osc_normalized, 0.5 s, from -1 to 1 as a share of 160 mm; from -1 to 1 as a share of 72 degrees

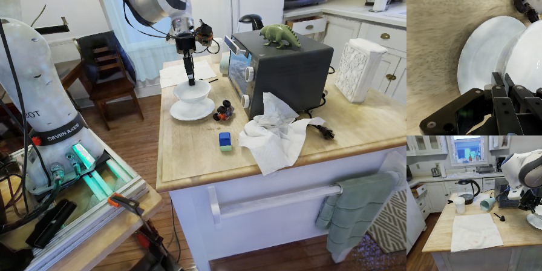R 440 -76 89, -33 -41 -85, -58 -62 53, 6. Camera -27 -644 392, 51 61 -61, 69 -71 -12

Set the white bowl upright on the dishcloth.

[0.368, 0.785, -0.007, -0.008, -0.002, 0.459, 1.00]
